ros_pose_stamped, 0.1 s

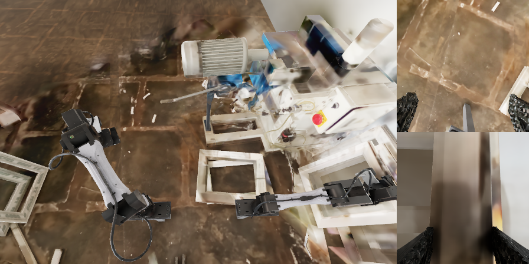R 115 -949 456, 56 -80 -21, 0 -25 97, 58. L 233 418 703, 40 18 -90, 41 -91 0, 94. Camera -119 48 1375, 51 -3 -86, -3 -100 2
right_pose: {position: {x: 0.1151, y: -0.9493, z: 0.4556}, orientation: {x: 0.755, y: 0.180, z: 0.229, w: 0.587}}
right_gripper: {position: 0.0579}
left_pose: {position: {x: 0.2327, y: 0.4178, z: 0.7026}, orientation: {x: -0.953, y: -0.203, z: -0.221, w: 0.048}}
left_gripper: {position: 0.0940}

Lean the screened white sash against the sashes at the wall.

right_pose: {position: {x: 0.1154, y: -0.9567, z: 0.4551}, orientation: {x: 0.771, y: 0.173, z: 0.234, w: 0.566}}
right_gripper: {position: 0.0702}
left_pose: {position: {x: 0.2329, y: 0.4176, z: 0.7026}, orientation: {x: -0.953, y: -0.202, z: -0.221, w: 0.047}}
